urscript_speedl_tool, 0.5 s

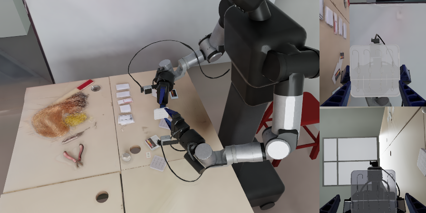R 1 854 846, -22 0 -97, 0 100 0, 85. L 26 856 811, -61 0 80, 0 -100 -1, 64. Camera 1014, 0 70 71, 100 0 0

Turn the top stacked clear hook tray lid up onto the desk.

speedl(in_tool([-0.003, 0.001, 0.039, 0.00, 0.00, 0.00]), a=5) # right
rq_move(128) # right
speedl(in_tool([0.000, 0.001, 0.000, 0.00, 0.00, 0.00]), a=5) # left
rq_move(128) # left
